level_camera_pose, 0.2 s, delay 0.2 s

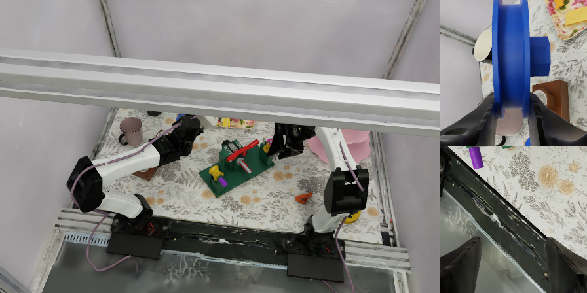R 182 1027 784, -66 73 19, 75 60 28, 51. L -123 999 910, 11 24 96, 66 71 -25, 22. Camera 1262, 0 78 62, 100 0 0
R545757446434573519575560528051 L469750477511524596566571475022

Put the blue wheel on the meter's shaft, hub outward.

R530741454415544528552573543052 L481741472533522592577549460000
